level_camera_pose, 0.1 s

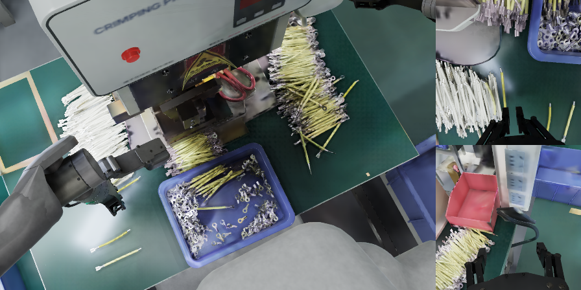R 275 917 521, -62 56 55, 66 0 75, 72. L -194 1020 135, 7 100 4, 54 0 -84, 11. Camera 1061, 0 98 22, 100 0 0
R569729380438556555566500575072 L452755284507600504554500416011

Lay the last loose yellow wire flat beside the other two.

L451755286507600505554500416011
